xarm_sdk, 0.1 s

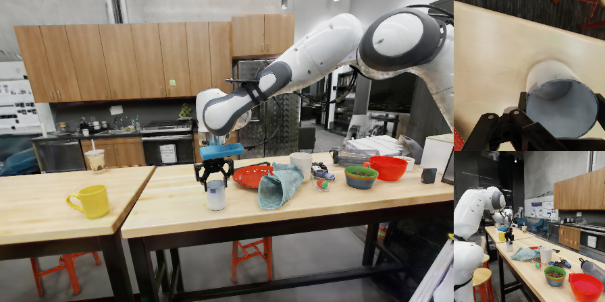R 623 267 80, -3 1 -100, 29 96 0, 72. Camera 33 623 421, 78 -55 -28, -59 -81 -5
arm.set_servo_cartesian([622.9, 267.4, 79.5, 179.9, -1.5, 163.4])
arm.set_gripper_position(693)

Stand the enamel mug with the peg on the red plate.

arm.set_servo_cartesian([624.5, 264.6, 76.4, 180.0, -0.1, 163.4])
arm.set_gripper_position(433)
